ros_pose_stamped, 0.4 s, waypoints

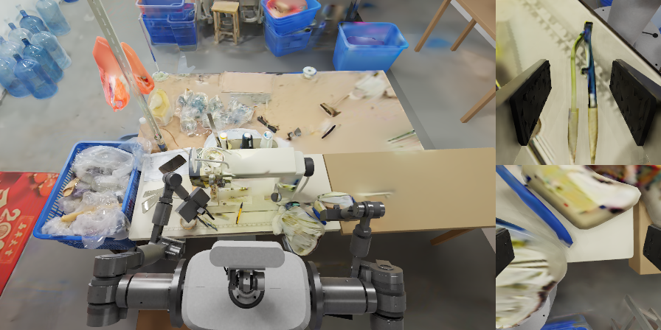R 392 -422 80, 25 2 -97, 2 -100 -2, 94. L 383 202 24, -38 -55 -74, -82 57 0, 42. Camera -85 3 1316, 54 0 -84, 2 -100 1
right_pose: {position: {x: 0.3924, y: -0.4220, z: 0.0797}, orientation: {x: -0.992, y: -0.009, z: -0.125, w: 0.009}}
right_gripper: {position: 0.0937}
left_pose: {position: {x: 0.3831, y: 0.2023, z: 0.0239}, orientation: {x: 0.432, y: -0.828, z: 0.166, w: 0.317}}
left_gripper: {position: 0.0422}

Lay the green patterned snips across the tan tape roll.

right_pose: {position: {x: 0.3923, y: -0.4220, z: 0.0796}, orientation: {x: -0.992, y: -0.009, z: -0.124, w: 0.009}}
left_pose: {position: {x: 0.3812, y: 0.2005, z: 0.0183}, orientation: {x: 0.431, y: -0.828, z: 0.167, w: 0.318}}
left_gripper: {position: 0.0000}
